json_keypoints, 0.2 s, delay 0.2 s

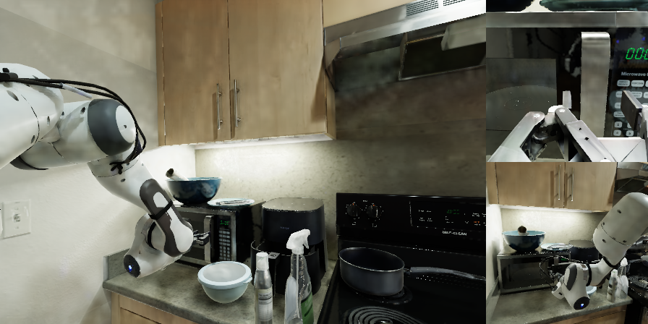R 832 227 192, 100 -4 -1, -4 -100 1, 54. Camera 2 -309 472, 92 39 1, 39 -92 -2
{"arm": {"points": [711.7, 232.7, 192.8, 833.2, 264.4, 191.8, 829.9, 190.4, 192.2]}}

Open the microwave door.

{"arm": {"points": [737.2, 230.5, 189.7, 859.0, 260.6, 189.0, 854.9, 187.1, 188.8]}}
